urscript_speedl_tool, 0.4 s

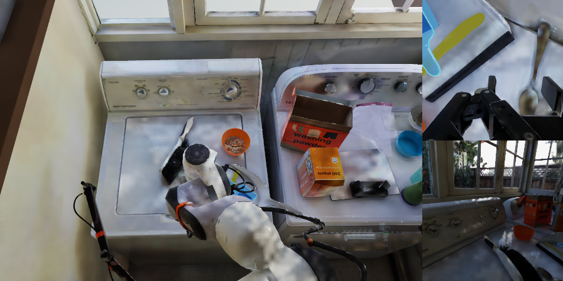R -38 1139 405, 1 100 6, -91 3 -42, 54. Camera 1239, 0 88 47, 100 0 0

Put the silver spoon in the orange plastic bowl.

speedl(in_tool([-0.023, 0.052, 0.009, 0.00, -0.01, 0.16]), a=5)
rq_move(91)
